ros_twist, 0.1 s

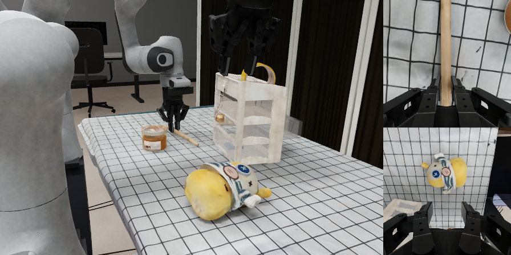R 363 -197 314, -2 26 -97, -100 -7 0, 45. L 405 376 25, 2 -9 -100, -98 -20 0, 15. Camera 93 -716 372, 32 90 -29, 94 -33 1

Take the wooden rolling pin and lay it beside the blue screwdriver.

right_twist: {linear: {x: 0.000, y: 0.000, z: 0.000}, angular: {x: 0.00, y: 0.00, z: 0.00}}
right_gripper: {position: 0.045}
left_twist: {linear: {x: -0.003, y: -0.018, z: 0.116}, angular: {x: 0.00, y: 0.00, z: 0.00}}
left_gripper: {position: 0.000}
